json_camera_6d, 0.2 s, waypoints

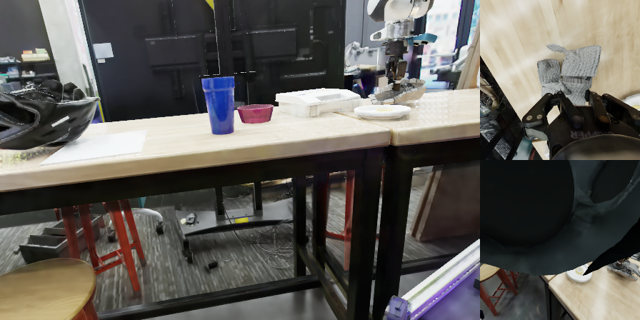R 565 -267 1040, 9 95 31, -14 32 -94, 48. Camera 168, -7 -95 -31
{"arm": {"position": [0.565, -0.267, 1.040], "rotation": [0.986, -0.042, -0.160, -0.139, 0.317, -0.938], "gripper": 0.048}}

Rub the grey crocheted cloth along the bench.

{"arm": {"position": [0.548, -0.268, 1.044], "rotation": [0.985, -0.019, -0.172, -0.158, 0.311, -0.937], "gripper": 0.009}}
